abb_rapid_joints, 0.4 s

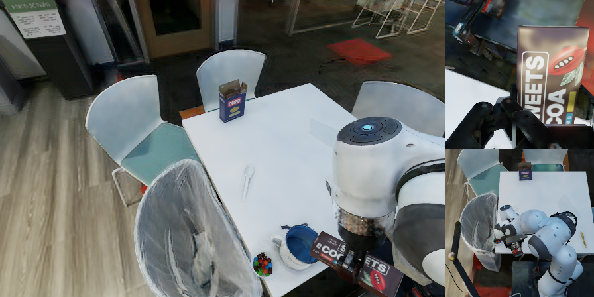R joints 35 7 5 -144 7 127 13, 260 241 164, -38 -17 -91, -35 94 -3, 64. Camera 286 562 672, 59 -29 -76, -43 -90 2
MoveAbsJ [34.6,7.1,4.7,-143.8,7.0,127.0,12.6], vmax, fine, tool0;
g_MoveTo 63.9;

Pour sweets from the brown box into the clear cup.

MoveAbsJ [32.8,15.2,4.5,-132.9,9.1,115.7,9.3], vmax, fine, tool0;
g_MoveTo 23.5;
